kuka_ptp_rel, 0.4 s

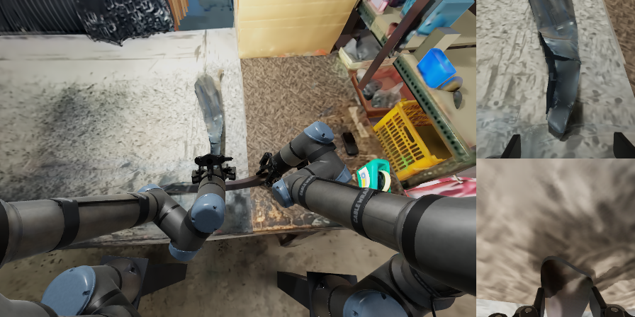R joints -58 -107 -131 -24 119 105, 395 -107 20, -16 48 -86, -95 -32 0, 46. L joints -125 -104 -141 10 119 -34, 400 70 96, 70 11 -71, 15 -99 0, 87. Camera 103 -35 761, 45 3 -89, 7 -100 0

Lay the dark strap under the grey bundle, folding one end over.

R: PTP_REL {A1 0.03, A2 0.40, A3 -0.68, A4 0.29, A5 0.00, A6 0.03}
R: GRIP(5.2)
L: PTP_REL {A1 -1.50, A2 0.04, A3 -0.24, A4 -0.57, A5 0.89, A6 -1.51}
L: GRIP(87.6)
